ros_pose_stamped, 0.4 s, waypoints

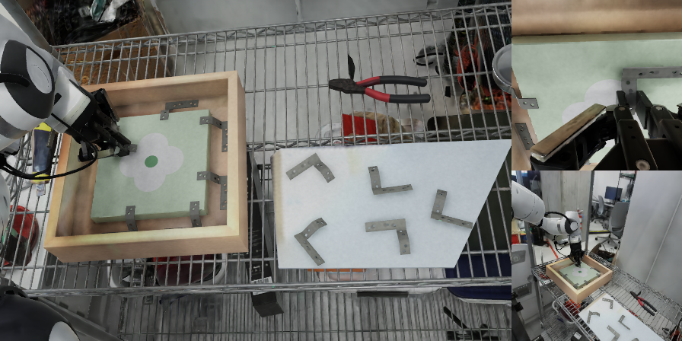R 746 188 72, 1 -24 -97, 100 7 -1, 15. Camera 295 -207 866, 44 17 -88, 6 -98 -16
pose: {position: {x: 0.7459, y: 0.1880, z: 0.0722}, orientation: {x: 0.677, y: 0.726, z: -0.086, w: 0.086}}
gripper: {position: 0.0152}

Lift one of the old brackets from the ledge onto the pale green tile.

pose: {position: {x: 0.7496, y: 0.1885, z: 0.0710}, orientation: {x: 0.679, y: 0.724, z: -0.083, w: 0.091}}
gripper: {position: 0.0002}
